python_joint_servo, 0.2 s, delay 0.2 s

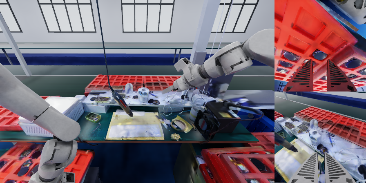R joints 14 -70 -44 -119 114 -66 -28, 589 -138 216, 58 40 -71, 57 -82 0, 19. L joints -63 42 163 -129 -120 63 38, 155 431 -74, -27 51 -82, -88 -47 0, 47. Base. Camera 43 23 539, 86 0 -51, 0 -100 0
right.servo_j([0.251, -1.215, -0.776, -2.083, 1.984, -1.147, -0.486])
right.gripper.move(0.019)
left.servo_j([-1.094, 0.729, 2.836, -2.250, -2.101, 1.095, 0.671])
left.gripper.move(0.047)
base.move(0.000, 0.000, 0.000)

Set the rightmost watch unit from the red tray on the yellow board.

right.gripper.move(0.020)
left.servo_j([-1.079, 0.729, 2.836, -2.241, -2.100, 1.093, 0.670])
left.gripper.move(0.048)
